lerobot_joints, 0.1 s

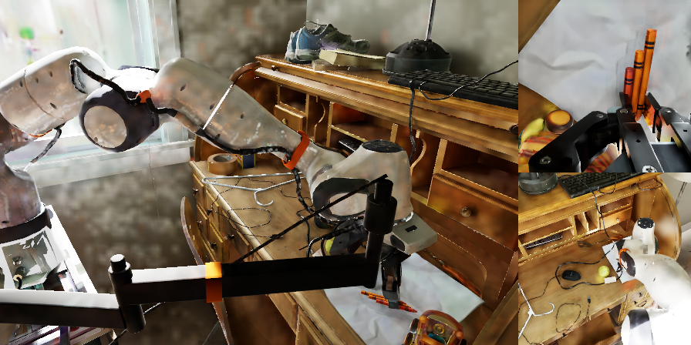R joints -49 64 6 -60 -8 136 19, 574 -595 209, 11 -16 -98, 87 48 2, 19. Camera 11 -854 751, 57 71 -41, 78 -62 0
{"j1.pos": -49.1, "j2.pos": 64.1, "j3.pos": 5.5, "j4.pos": -59.9, "j5.pos": -8.4, "j6.pos": 135.9, "j7.pos": 18.8, "grip.pos": 22}

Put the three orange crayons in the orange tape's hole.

{"j1.pos": -48.9, "j2.pos": 51.8, "j3.pos": 5.7, "j4.pos": -70.4, "j5.pos": -8.0, "j6.pos": 133.4, "j7.pos": 19.6, "grip.pos": 1}
